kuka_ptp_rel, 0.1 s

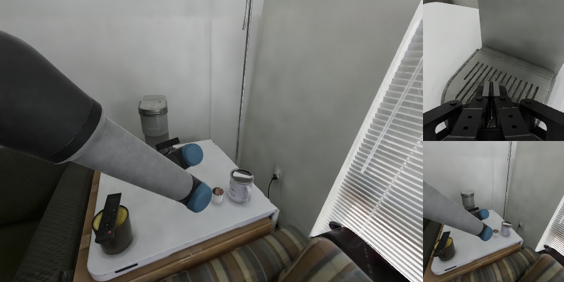R joints -190 -26 76 -145 -34 -84, 791 208 44, 19 81 -56, 97 -23 0, 1. Camera 337 -334 521, 76 46 -46, 54 -84 4

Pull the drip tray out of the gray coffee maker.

PTP_REL {A1 -0.70, A2 -0.81, A3 1.57, A4 0.27, A5 0.03, A6 -1.23}
GRIP(0.0)
